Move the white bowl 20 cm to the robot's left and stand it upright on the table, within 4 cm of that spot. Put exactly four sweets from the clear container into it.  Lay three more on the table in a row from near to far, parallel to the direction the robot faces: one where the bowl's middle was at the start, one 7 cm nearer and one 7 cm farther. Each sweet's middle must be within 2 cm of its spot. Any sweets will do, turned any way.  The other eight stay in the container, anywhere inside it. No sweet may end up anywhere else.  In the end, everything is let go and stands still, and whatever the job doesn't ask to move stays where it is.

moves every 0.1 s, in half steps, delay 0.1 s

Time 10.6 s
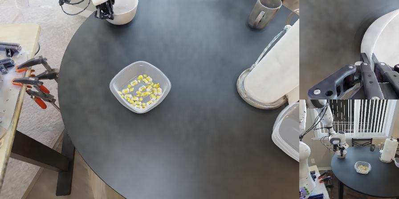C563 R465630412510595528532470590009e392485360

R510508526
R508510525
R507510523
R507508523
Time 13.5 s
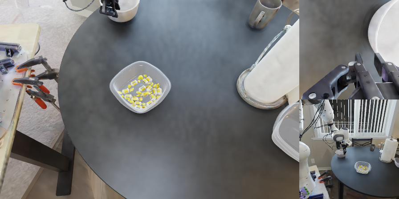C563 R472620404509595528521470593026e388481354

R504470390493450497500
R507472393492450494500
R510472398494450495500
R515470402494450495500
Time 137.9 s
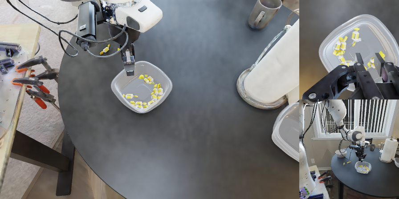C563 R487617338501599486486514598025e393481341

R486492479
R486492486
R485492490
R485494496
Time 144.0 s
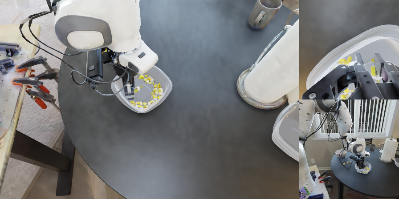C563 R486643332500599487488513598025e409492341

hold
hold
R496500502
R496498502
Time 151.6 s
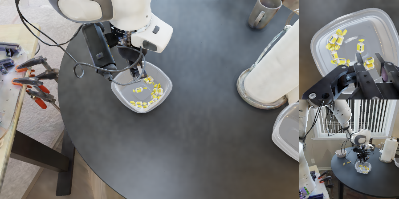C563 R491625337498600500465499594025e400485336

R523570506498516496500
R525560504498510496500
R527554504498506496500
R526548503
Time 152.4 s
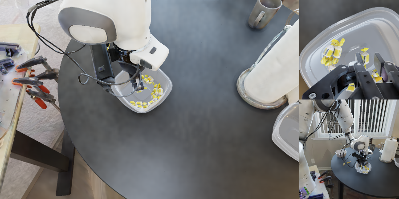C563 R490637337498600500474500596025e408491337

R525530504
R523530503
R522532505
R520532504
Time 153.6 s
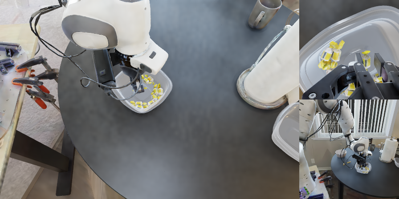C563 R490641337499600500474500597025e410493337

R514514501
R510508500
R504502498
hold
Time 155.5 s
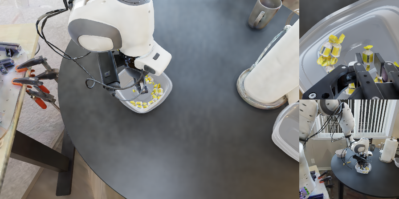C563 R493643337500600499474501597025e412495338

R494500501
R496500499
hold
hold
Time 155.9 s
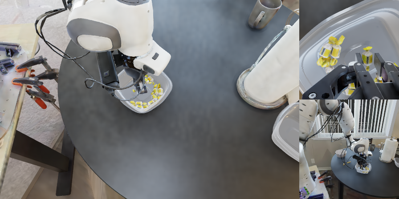C563 R493643337500600499474501597025e412495338

hold
hold
R500500500500500500476
R500500500500500500476
R500500500500500500478
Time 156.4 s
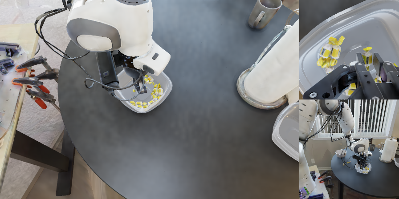C563 R493643337500600499474501597018e412495338

R500500500500500500488
R500500500500500500488
R500500500500500500488
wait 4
R500482500
R500462500
R500428500
R497400500
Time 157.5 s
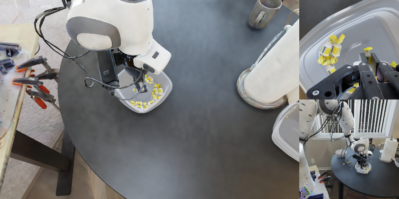C563 R493641337500600499474501597013e410493338

R496380499
R493372499
R491388498
R490408497
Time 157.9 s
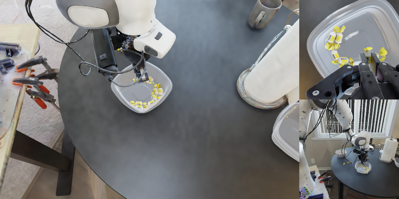C563 R494625338500600500474500597013e402487337

R491446495
R491476495
R494498495
R497506495
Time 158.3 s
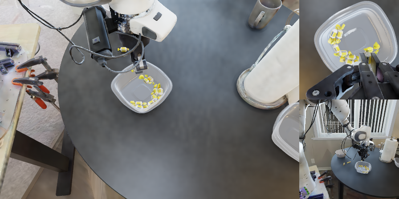C563 R493615338501600500474500597013e396482337

R499506494
R502504494
R502504494
R504504495
R504504495
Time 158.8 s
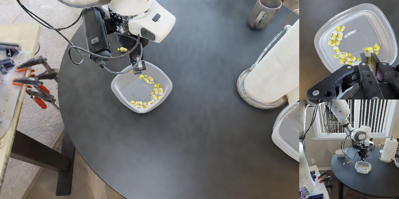C563 R492615338500600500474500597013e395482337

R504502498
R504502498
R504502498
R504502498
R506502499
R506502499
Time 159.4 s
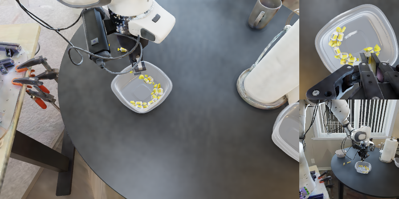C563 R492616337500600500474500597013e396482337

R506500499
R504500501
hold
hold
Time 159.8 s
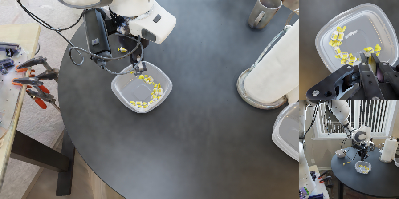C563 R493616337500600499474501597013e396483337

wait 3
R500502523
R501506547
R502508571
R502512589
R503512595
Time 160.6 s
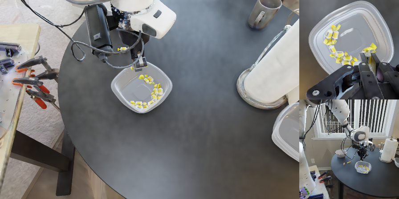C563 R493616342500600499475501597013e397483339

R504514593
R506514592
R507514590
R507514590
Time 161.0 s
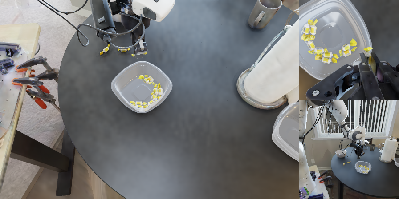C563 R493618356499600499474501597013e398484342

R507516590
R507520590
R506526587
R506536585
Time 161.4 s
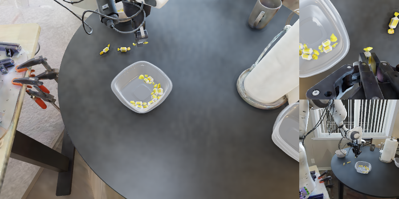C563 R493620369499600499474501597013e400486346

R507546580
R509560569
R512570558
R513556541
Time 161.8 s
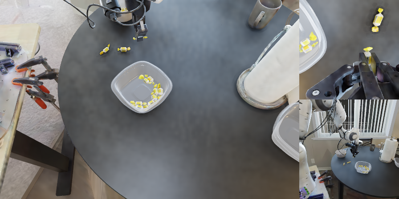C563 R492626380498600498474501597013e404490350

R513556528
R514550521504500495490
R512542517504500495490
R509538515504500495490
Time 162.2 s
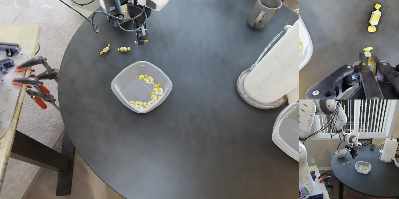C563 R493634383498600498474501597013e409494353

R509534515504500495490
R507530513502500494490
R508526512502500494490
R508522512502498494490
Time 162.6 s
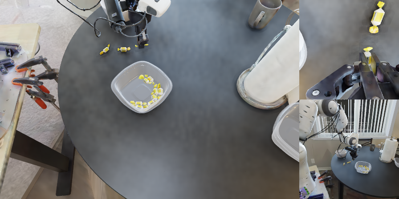C563 R493639383497600498475501597013e411497353

R507522511502498494490
R507522511502498494490
R507520511504500495490
R507514511
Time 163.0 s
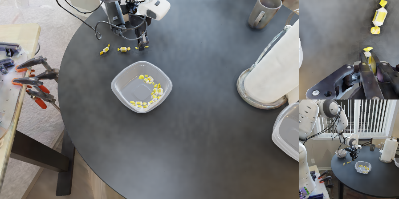C563 R493642383498600498474501597013e413498354

R507510511
R507504511502500494490
R507502511502500494490
R505502509502500494490
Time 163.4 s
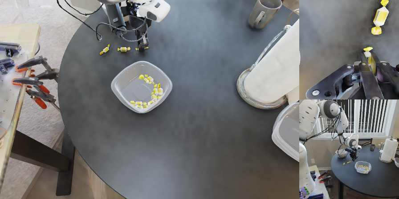C563 R493643383497600498474501597013e413499354

R505502509502500494490
R502502507
R499502504
R496502502
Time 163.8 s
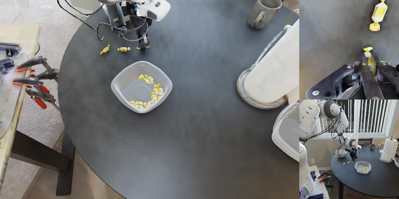C563 R495643384500600499474501597013e414499354

R496500499
R495500496
R495498496
R495498496
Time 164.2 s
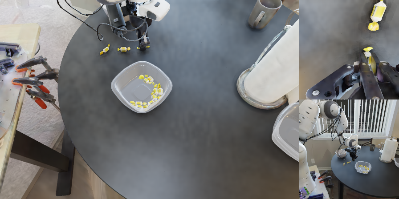C563 R494644385500600500474500597013e414500355

R497498497
R497498497
R497498497
R497498497
R497498497
R497498497
R497498497
R497498497
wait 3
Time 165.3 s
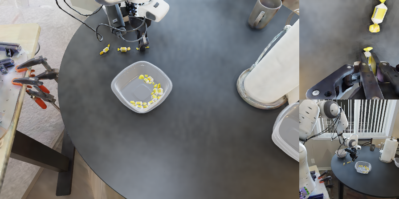C563 R494644384500600499475501597013e413499355

hold
hold
R502496501500500500520
R502494501500500500520
R502478501502500501520
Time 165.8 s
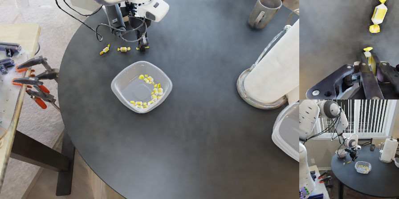C563 R494644384500600499475501597017e413499354

R500464500502500501510
R500426500
R496394499
R491362498
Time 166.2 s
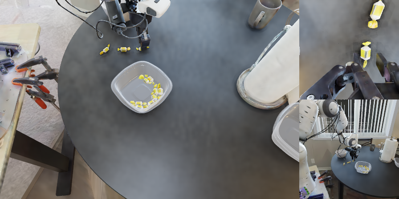C563 R495639385501600500475501597032e411497354

R488344498
R486358499
R483378502
R483426502
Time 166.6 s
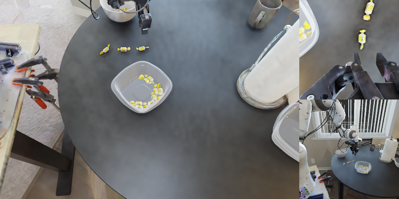C563 R496618384502600499475502597032e402488351

R485466503503498505500
R486494504503498505500
R489506507503498505500
R492504507503498505500
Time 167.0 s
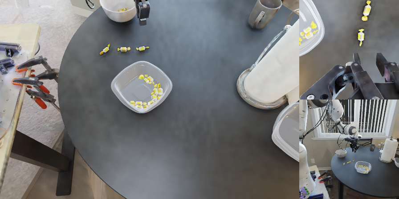C563 R495610384502600498475502597032e397485350

R497502507503498505500
R499500507
R502500504
R504500501
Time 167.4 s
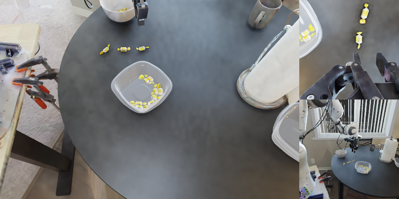C563 R493611384500600499475501597032e397485350

R507498501
R509498502
R507500503
R505502504
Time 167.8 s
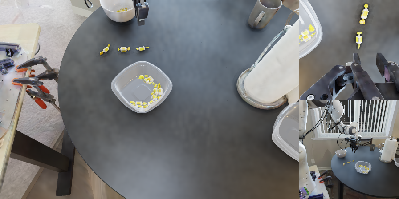C563 R494610384500600500474500597032e397485349

R503506503
R502506501
R502506501
hold
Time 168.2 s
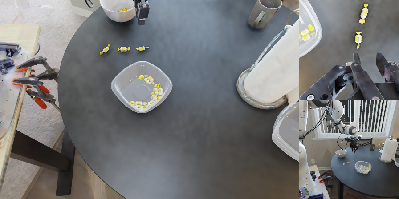C563 R494611384499600500474500597032e398485349

hold
hold
hold
hold
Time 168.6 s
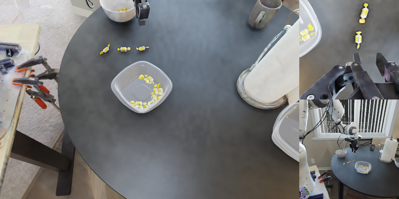C563 R494611385499600500474500597032e398485350

hold
hold
hold
hold
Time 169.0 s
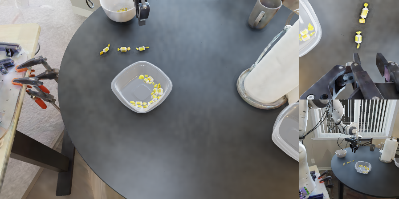C563 R494611385499600500474500597032e398485350

hold
hold
hold
hold
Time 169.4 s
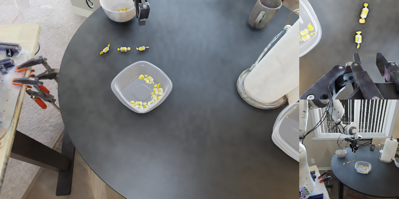C563 R494611385499600500474500597032e398485350

hold
hold
